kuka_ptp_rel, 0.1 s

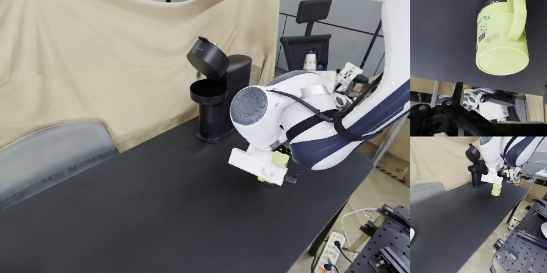R joints -25 5 27 -145 -69 134 131, 468 -95 180, 16 -63 -76, 96 29 -3, 84. Camera 175 404 663, 61 -48 -63, -62 -78 0

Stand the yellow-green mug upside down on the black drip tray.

PTP_REL {A1 0.00, A2 -0.07, A3 0.02, A4 -0.04, A5 0.07, A6 -0.01, A7 -0.04}
